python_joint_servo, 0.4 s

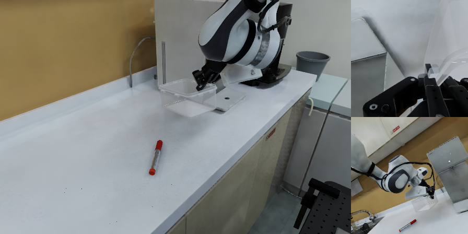R joints 13 2 -24 -142 30 176 -25, 575 -155 130, 52 -9 -85, 27 96 6, 6. Camera 139 464 467, 57 -64 -51, -75 -66 0
arm.servo_j([0.227, 0.026, -0.427, -2.474, 0.528, 3.067, -0.430])
arm.gripper.move(0.006)

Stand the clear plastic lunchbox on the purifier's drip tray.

arm.servo_j([0.145, -0.065, -0.437, -2.524, -0.239, 2.977, 0.439])
arm.gripper.move(0.000)
